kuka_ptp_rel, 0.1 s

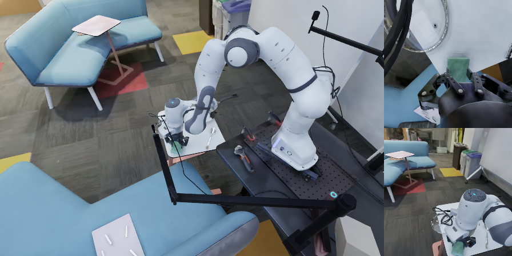R joints 34 54 11 -112 -30 162 -69, 377 419 30, 1 -1 -100, -69 -73 0, 51. Camera -330 743 1057, 57 -34 -75, -52 -86 0

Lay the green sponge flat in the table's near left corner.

PTP_REL {A1 -0.04, A2 0.11, A3 0.09, A4 0.18, A5 0.09, A6 -0.17, A7 0.04}
GRIP(10.5)
